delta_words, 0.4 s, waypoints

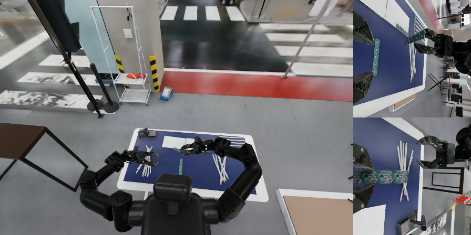R 20 1136 604, -87 49 7, 6 -3 100, 23. L -167 1149 536, 94 33 1, 2 -2 -100, 49. Camera 1308, -1 76 65, 100 2 0

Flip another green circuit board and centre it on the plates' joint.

R right 25 down 65 away 76 cw 5 tipright 33 close 10 L left 41 down 3 away 10 tipleft 19 open 1
